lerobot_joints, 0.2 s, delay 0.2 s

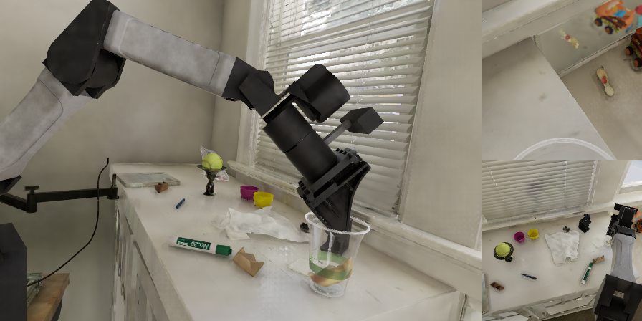R joints -48 132 115 -27 0 0, 395 -446 93, 48 -55 -68, -75 -66 0, 27. Camera -34 -647 248, 71 69 -14, 71 -70 10
{"j1.pos": -48.5, "j2.pos": 131.6, "j3.pos": 115.3, "j4.pos": -26.7, "j5.pos": -0.1, "j6.pos": 0.0, "grip.pos": 36}

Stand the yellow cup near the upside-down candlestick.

{"j1.pos": -48.3, "j2.pos": 126.2, "j3.pos": 112.1, "j4.pos": -25.5, "j5.pos": 0.0, "j6.pos": 0.0, "grip.pos": 37}
